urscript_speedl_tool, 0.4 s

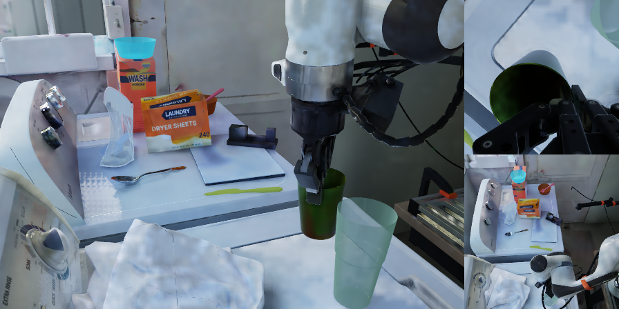R 128 313 578, 7 99 11, -44 13 -89, 4. Camera 445, 0 39 92, 100 0 0

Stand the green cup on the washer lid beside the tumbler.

speedl(in_tool([0.000, 0.003, 0.047, 0.00, 0.00, 0.01]), a=5)
rq_move(255)
